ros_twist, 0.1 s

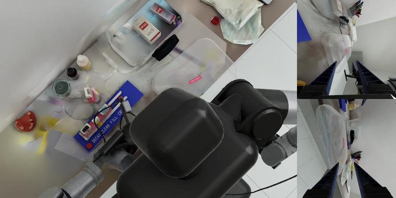R 64 -334 86, 96 -6 -29, 29 -6 96, 50. L 196 -144 96, 14 -94 -31, -15 -33 93, 65. Camera 55 67 1439, 14 -13 -98, -69 -72 0

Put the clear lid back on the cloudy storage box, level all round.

right_twist: {linear: {x: -0.009, y: -0.007, z: -0.064}, angular: {x: -0.05, y: 0.02, z: 0.02}}
right_gripper: {position: 0.049}
left_twist: {linear: {x: 0.000, y: 0.000, z: 0.000}, angular: {x: 0.00, y: 0.00, z: 0.00}}
left_gripper: {position: 0.066}
